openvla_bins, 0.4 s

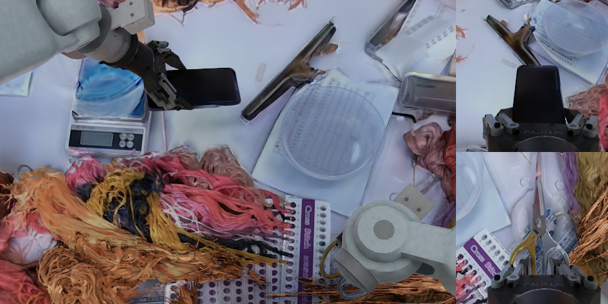R 222 183 888, 14 28 95, 68 67 -30, 33. L -75 -116 958, 52 26 82, 18 90 -40, 82. Camera 942, 0 -40 -91

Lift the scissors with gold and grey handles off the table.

130 122 108 134 127 110 0 171 140 118 125 114 139 106
